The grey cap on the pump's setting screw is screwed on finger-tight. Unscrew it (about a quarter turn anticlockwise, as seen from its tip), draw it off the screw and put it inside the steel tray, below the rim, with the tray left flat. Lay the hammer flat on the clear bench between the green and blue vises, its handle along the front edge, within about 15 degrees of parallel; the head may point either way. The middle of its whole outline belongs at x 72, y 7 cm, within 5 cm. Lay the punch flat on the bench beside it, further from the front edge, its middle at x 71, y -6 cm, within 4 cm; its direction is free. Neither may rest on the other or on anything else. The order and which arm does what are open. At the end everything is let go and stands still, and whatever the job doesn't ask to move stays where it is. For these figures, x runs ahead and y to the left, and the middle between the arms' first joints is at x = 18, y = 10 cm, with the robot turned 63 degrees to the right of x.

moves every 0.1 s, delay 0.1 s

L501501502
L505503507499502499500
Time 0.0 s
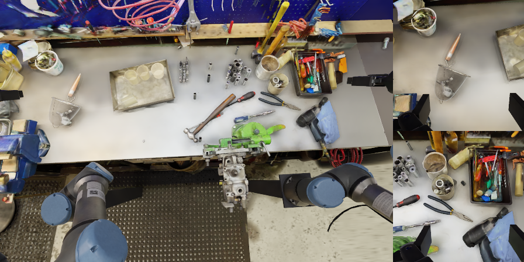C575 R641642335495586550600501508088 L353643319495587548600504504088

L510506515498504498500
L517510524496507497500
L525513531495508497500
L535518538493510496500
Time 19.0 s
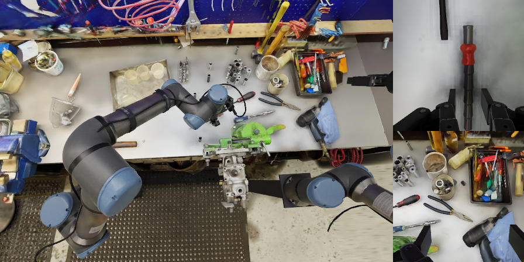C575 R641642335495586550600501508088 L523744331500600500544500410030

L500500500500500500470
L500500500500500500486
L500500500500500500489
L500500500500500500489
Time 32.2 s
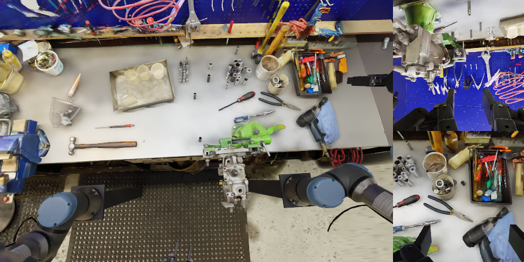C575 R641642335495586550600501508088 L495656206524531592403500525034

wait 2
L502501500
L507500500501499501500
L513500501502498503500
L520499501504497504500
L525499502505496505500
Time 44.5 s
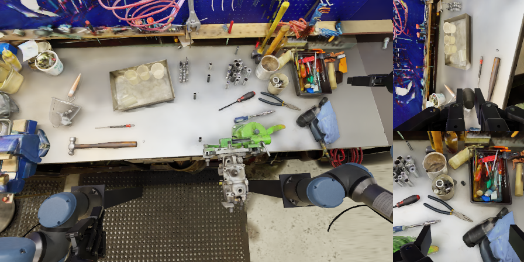C575 R641642335495586550600501508088 L438635233493564577517577438015

L484510499497501496490
L493504500
L498501500
hold
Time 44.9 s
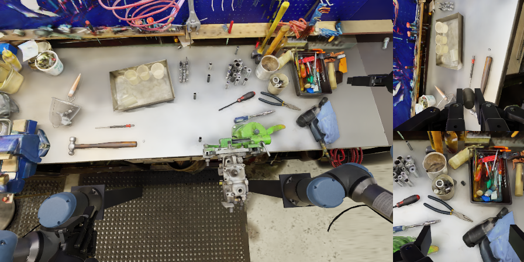C575 R641642335495586550600501508088 L433638233497567574520573435015

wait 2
L501501501499499500490
L506505503498496499490
L514510507496492499490
L524516511494487499490
L532522517492484499490
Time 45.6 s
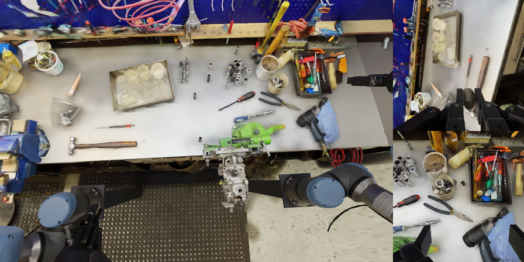C575 R641642335495586550600501508088 L436641234493569572525571434015

L539528525490480498490
L543534534489477497490
L547539545488475495490
L548544557488473494490
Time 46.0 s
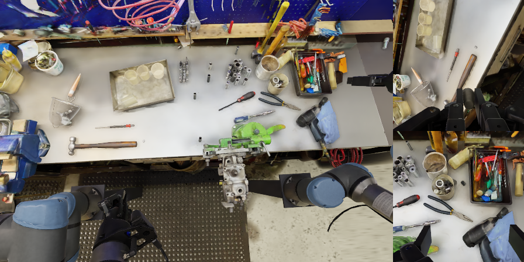C575 R641642335495586550600501508088 L452653246476579556547560435015

L546548570487471492490
L541552582487470491490
L534556593488470489490
L525559603489470489490
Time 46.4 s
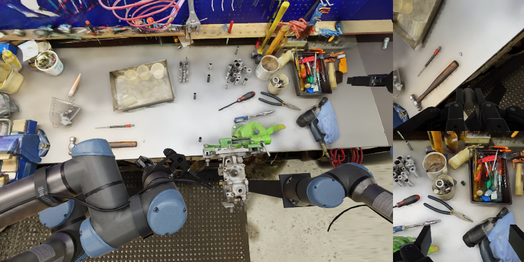C575 R641642335495586550600501508088 L467672275470590532575543450015

L513560610490470488490
L500561615491470487490
L487560615492471486490
L476559612494473486490
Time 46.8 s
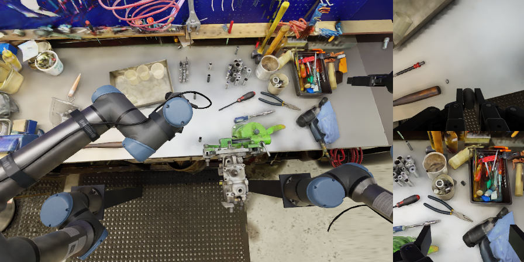C575 R641642335495586550600501508088 L469695316477597510595525479015

L466556605495475487490
L459552596497477488490
L455547584498480489490
L456540571499483490490
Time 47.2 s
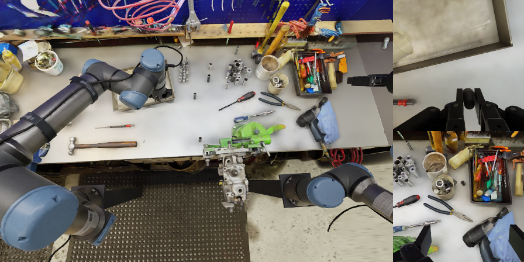C575 R641642335495586550600501508088 L454714352491600501599509507015

L460533556499486492490
L469524541500489494490
L480515524500494497490
L491507511
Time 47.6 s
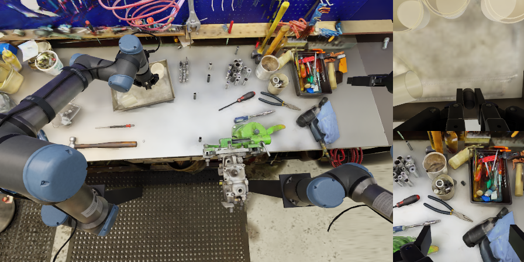C575 R641642335495586550600501508088 L442724368500600500598500522015

L498502503
hold
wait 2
L500506501
L500512500
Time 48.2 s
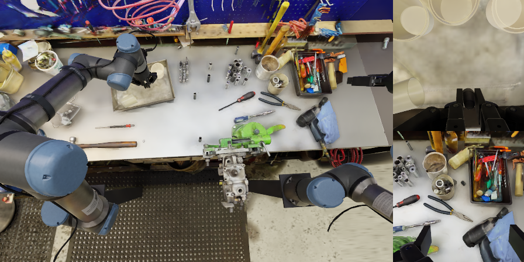C575 R641642335495586550600501508088 L442724369500600500598500522015

L500517500
L500517499
L500517500
L500517499
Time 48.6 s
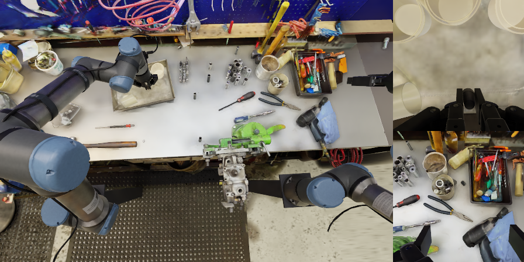C575 R641642335495586550600501508088 L442730369500600500598500522015

L500518499
L500518499
L500517499
L500517499
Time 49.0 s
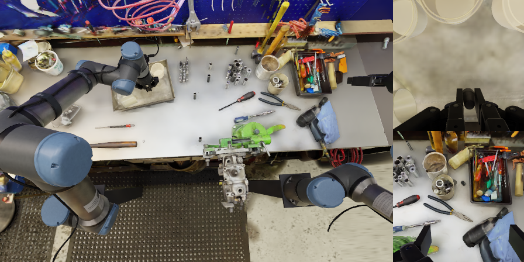C575 R641642335495586550600501508088 L442736369500600500598500522015

L500516499
L500515499
L500511499
L500509499
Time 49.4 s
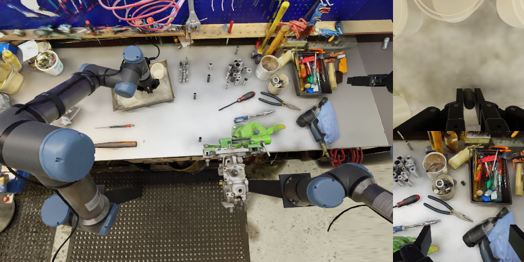C575 R641642335495586550600501508088 L442740369500600500598500522015

L500505499500500500520
L500503499500500500520
L500501499500500500520
L500501499500500500510
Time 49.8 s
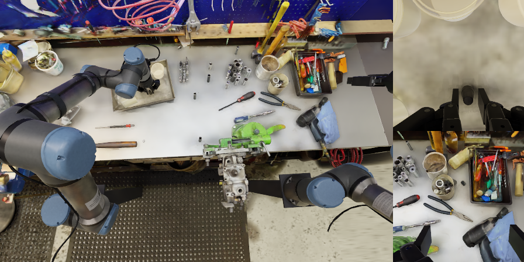C575 R641642335495586550600501508088 L442742369500600500598500522035

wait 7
L500494500
L500489500
L500483501500500500505
L500481502500500500505
